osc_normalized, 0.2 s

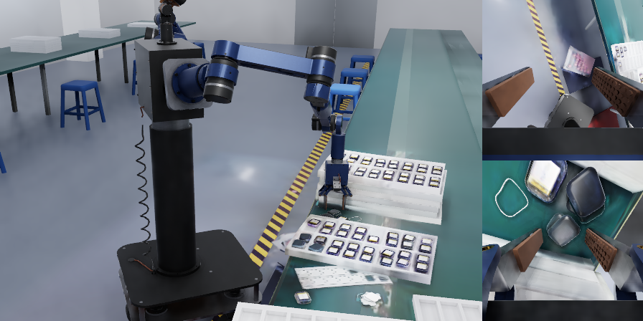R 503 -298 27, 1 0 -100, -92 39 -1, 59. L 250 532 375, 50 0 -87, 51 -81 30, 75. Base. Camera -447 -1895 880, 32 88 -34, 94 -34 0

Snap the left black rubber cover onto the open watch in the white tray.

[0.004, 0.000, -0.054, 0.000, 0.000, 0.000, -0.62, 0.000, 0.000, 0.000, 0.000, 0.000, 0.000, -1.00, 0.000, 0.000, 0.000]
